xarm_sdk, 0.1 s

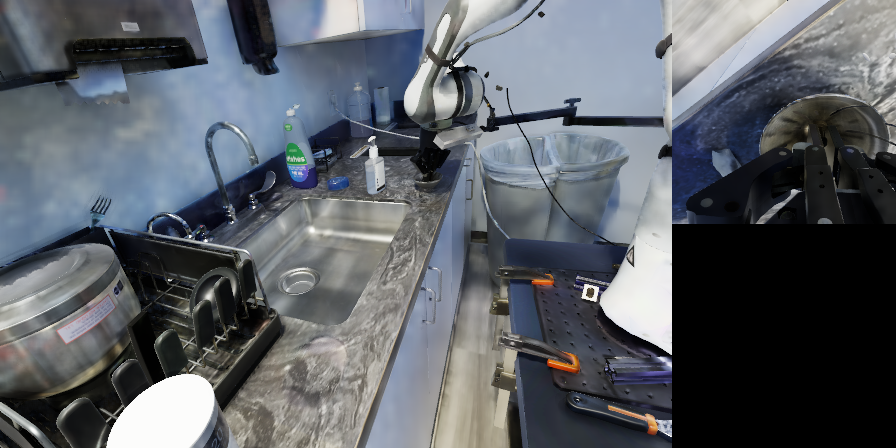R 401 -424 32, 13 -13 -98, 68 73 -1, 9. Camera 294 536 402, 36 -81 -46, -93 -34 -14
arm.set_servo_cartesian([401.1, -423.9, 32.2, -179.4, 10.8, 137.0])
arm.set_gripper_position(88)

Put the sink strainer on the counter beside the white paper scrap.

arm.set_servo_cartesian([408.5, -430.6, 28.2, -179.7, 12.1, 138.2])
arm.set_gripper_position(2)
